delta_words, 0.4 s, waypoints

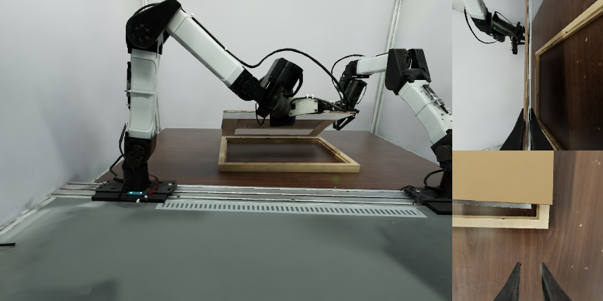R 474 222 1003, -30 95 -1, -1 1 100, 30. L 195 124 746, 48 30 82, 0 94 -34, 8. Camera 303, 0 31 95, 100 0 0

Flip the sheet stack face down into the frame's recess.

R away 1 tipaway 0 open 1 L right 1 down 2 tipaway 0 close 8
